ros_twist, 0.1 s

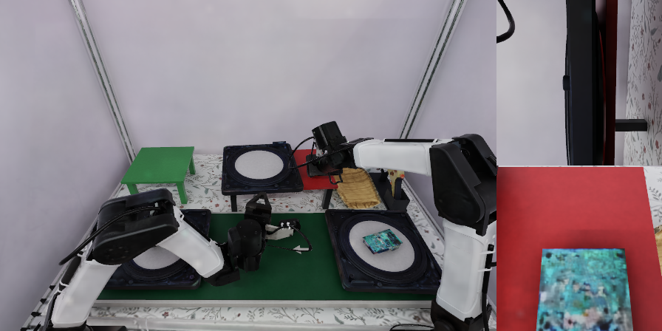R 479 -209 140, 71 4 -70, 6 -100 0, 49. L 313 -21 137, 98 -20 1, 1 2 -100, 64. Camera -200 -4 667, 80 3 -60, 2 -100 -2

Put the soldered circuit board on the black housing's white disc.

right_twist: {linear: {x: -0.008, y: -0.003, z: 0.096}, angular: {x: 0.00, y: 0.00, z: 0.00}}
right_gripper: {position: 0.042}
left_twist: {linear: {x: 0.000, y: 0.000, z: 0.000}, angular: {x: 0.00, y: 0.00, z: 0.00}}
left_gripper: {position: 0.064}
